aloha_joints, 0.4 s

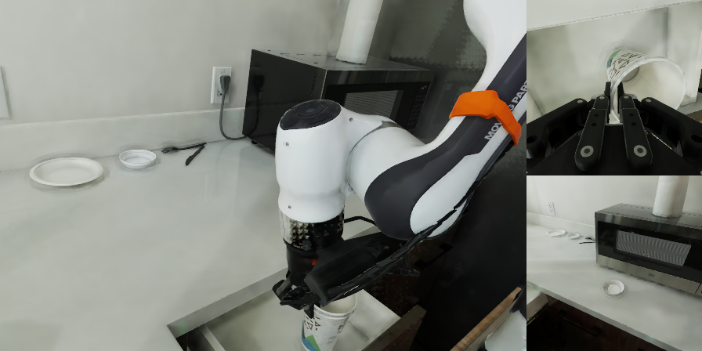R joints 27 5 26 -148 -15 139 70, 251 298 -22, -3 -24 -97, -10 -97 24, 9. Camera -14 666 406, 69 -59 -42, -59 -80 13
[0.466, 0.082, 0.447, -2.576, -0.257, 2.432, 1.217, 0.11]

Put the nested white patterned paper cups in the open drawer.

[0.462, 0.137, 0.431, -2.574, -0.300, 2.510, 1.258, 0.10]
